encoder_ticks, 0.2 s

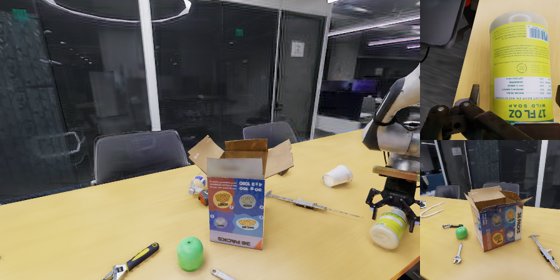R joints -30 33 -18 -115 19 117 16, 338 -315 37, -22 45 -86, 96 26 -11, 88. Camera 55 429 517, 88 -36 -30, -39 -92 -2
1712,2424,1844,742,2264,3377,2233,88

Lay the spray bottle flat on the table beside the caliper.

1717,2397,1831,757,2248,3334,2246,88
